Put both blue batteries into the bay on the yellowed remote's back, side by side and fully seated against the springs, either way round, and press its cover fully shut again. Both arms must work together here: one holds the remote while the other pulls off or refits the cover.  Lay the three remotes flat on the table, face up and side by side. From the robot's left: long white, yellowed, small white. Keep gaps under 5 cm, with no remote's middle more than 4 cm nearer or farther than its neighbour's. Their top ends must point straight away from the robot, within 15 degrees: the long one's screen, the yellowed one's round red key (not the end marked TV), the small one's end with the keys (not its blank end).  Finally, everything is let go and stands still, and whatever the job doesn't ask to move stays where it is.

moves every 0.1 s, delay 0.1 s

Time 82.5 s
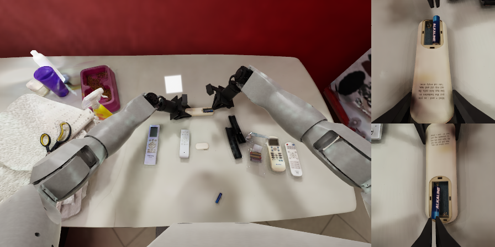C565 R528692362451586482495517598004e599619276 L501701361582557508506505400044e419624266 E500565

hold
R500505500
R501510500
R500510499
R498508499
R494503501
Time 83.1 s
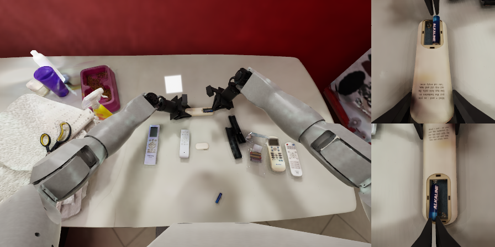C565 R529695362451586482494517598004e598619276 L501701361582557508506505400044e419624266 E500565

R492500503
R489500502
R488500500
R489499499
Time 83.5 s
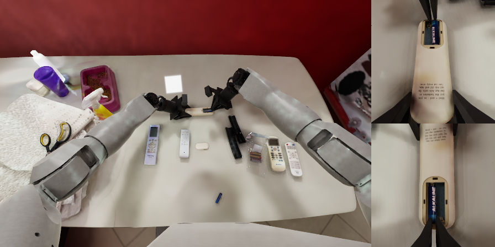C565 R527697363452586482494517598004e596620277 L501701361582557508506505400044e419624266 E500565

R494501499
R498503498
R500503497
R500504497
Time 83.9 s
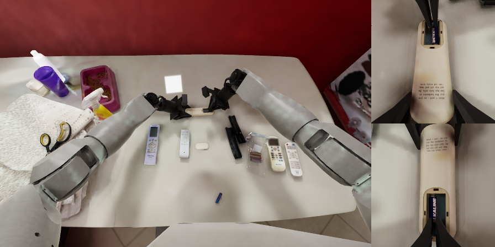C565 R524697362452586483494516598004e595620277 L501701361582557508506505400044e419624266 E500565

R500504498
R500503498
R501502498
R501502498
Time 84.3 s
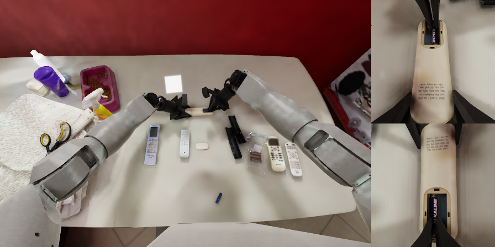C565 R524698362451585483494517598004e594620277 L501701361582557508506505400044e419624266 E500565

R500502498
R501502498
R501502499
R501502499
R500501499
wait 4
R501502499
R500504499
R502503499
R504502498
R504502498
R502502498
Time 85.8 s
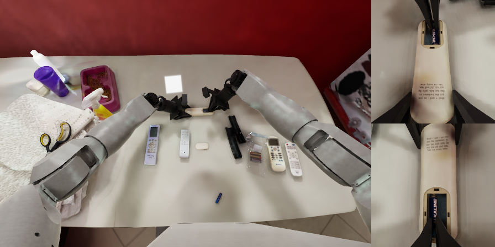C565 R524698362451585482494517598004e594620277 L501701361582557508506505400044e419624266 E500565

R501490501
R501478503
R502462495500498501522
R502449486501496502522
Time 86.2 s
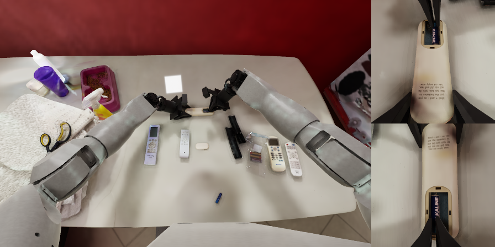C565 R525695360452586482494517598009e597620276 L501701361582557508506505400044e419624266 E500565

R502463478503494502512
R503482470502492502500
R503494464501491501500
R501498472500493501500
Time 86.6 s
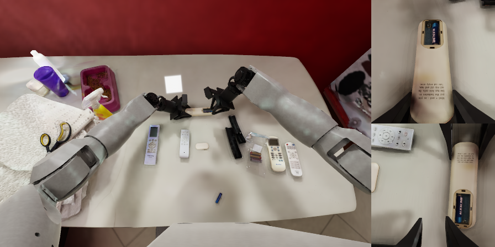C565 R526685351452586480485514598025e608619271 L501701361582557508506505400044e419624266 E500565

R499495475501493502500
R498492473502492502500
R500491467502490502500
R502491481501494501500
